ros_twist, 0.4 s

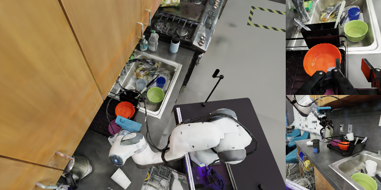R 197 455 380, 76 -22 -61, -41 -89 -18, 41. Camera -182 421 1445, 45 -4 -89, -10 -99 0

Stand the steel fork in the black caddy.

twist: {linear: {x: -0.103, y: 0.047, z: -0.013}, angular: {x: -0.05, y: 0.19, z: 0.23}}
gripper: {position: 0.041}
